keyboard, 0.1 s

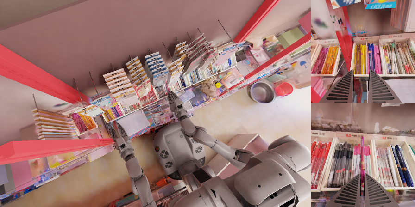R 110 1013 331, -30 42 86, 93 -8 36, 8. L -271 962 72, -50 41 76, 86 12 50, 39. Camera 1310, 0 97 24, 100 0 0

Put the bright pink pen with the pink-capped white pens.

R> x8
